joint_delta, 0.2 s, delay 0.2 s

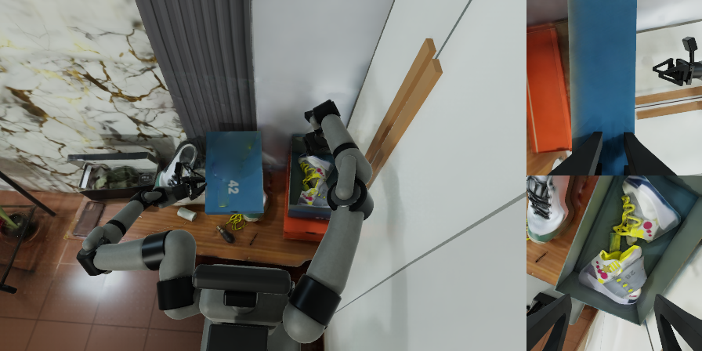R joints -101 21 -96 -48 90 67 -29, 520 -189 431, 13 7 -99, 43 -90 -1, 66. L joints -15 69 -33 -95 110 36 -51, 441 199 286, 47 -88 3, -17 -6 98, 13. Camera -117 -41 1346, 49 3 -87, 8 -100 1

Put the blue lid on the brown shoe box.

R500500500500500500500501 L466430482494525523591487
